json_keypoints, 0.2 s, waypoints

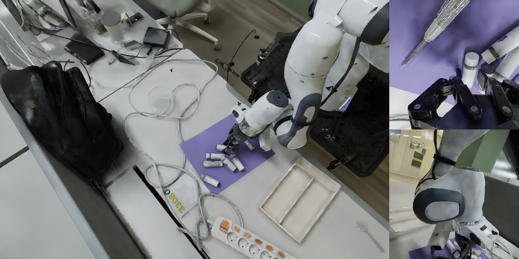R 476 -136 23, 36 -19 -91, 78 61 18, 36. Camera 835 95 983, -29 -35 -89, -75 66 -1
{"arm": {"points": [433.3, -113.0, 133.2, 454.3, -152.7, 18.4, 498.1, -118.6, 28.5]}}

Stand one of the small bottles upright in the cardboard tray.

{"arm": {"points": [432.5, -112.3, 132.4, 453.5, -152.4, 17.8, 497.2, -118.6, 27.7]}}
